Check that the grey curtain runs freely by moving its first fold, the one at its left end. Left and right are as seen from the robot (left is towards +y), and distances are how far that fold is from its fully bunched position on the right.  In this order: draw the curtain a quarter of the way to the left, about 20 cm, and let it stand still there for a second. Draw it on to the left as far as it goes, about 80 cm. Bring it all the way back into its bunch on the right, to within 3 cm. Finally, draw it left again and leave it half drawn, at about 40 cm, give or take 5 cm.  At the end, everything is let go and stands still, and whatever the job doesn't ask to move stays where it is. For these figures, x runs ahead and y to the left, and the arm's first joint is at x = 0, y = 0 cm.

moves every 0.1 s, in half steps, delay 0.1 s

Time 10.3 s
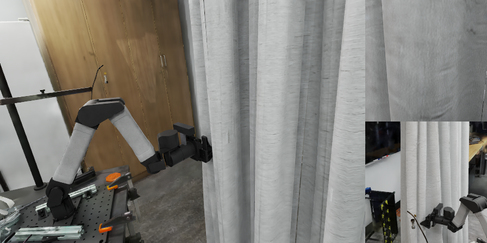C519 R509598434580500560560502420066

R469496520
R469496520
R468496521
R466496522
R469496520
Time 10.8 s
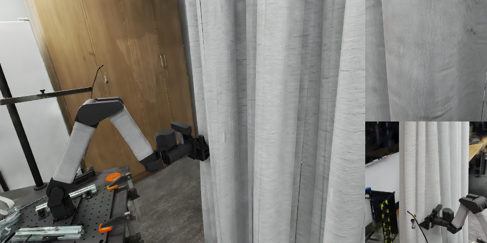C519 R506598437580500560560502420066

R474496513
R478496509
R478496509
R478496509
R478496509
R483496502
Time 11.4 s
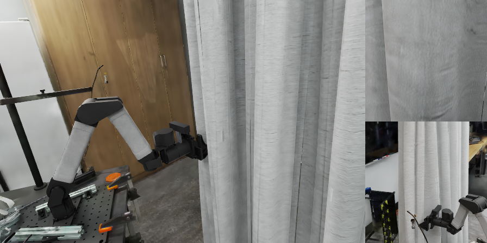C519 R505598439580501560560502420066

R490496492
R495496488
R496496487
R495496486
R495496486
R496496487
R496496487
R496496487
R495496486
R495496486
R496496487
